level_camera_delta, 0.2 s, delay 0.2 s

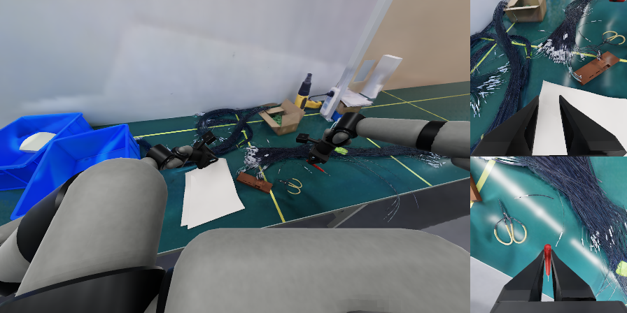R 340 496 449, -11 98 15, 58 -6 81, 11. L -93 480 461, 61 63 47, 54 10 -84, 34. Base. Camera 592, 0 72 69, 100 0 0

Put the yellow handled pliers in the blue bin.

R521477500510513512489 L552505494495519508501 B500500500
